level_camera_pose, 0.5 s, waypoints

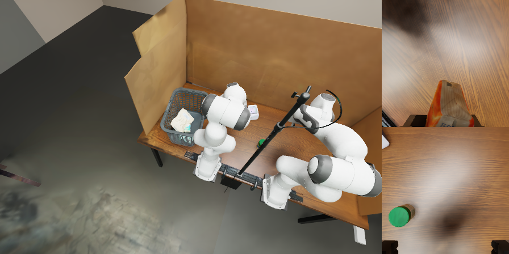R 726 957 620, 2 100 -1, 94 -3 -35, 78. L 357 1054 775, 31 92 -25, 68 -3 73, 23. Camera 1300, 0 84 54, 100 0 0
R682739405502600499594497465078 L589764444531592475568497573023

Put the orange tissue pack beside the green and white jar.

L617798420530591472573498569020
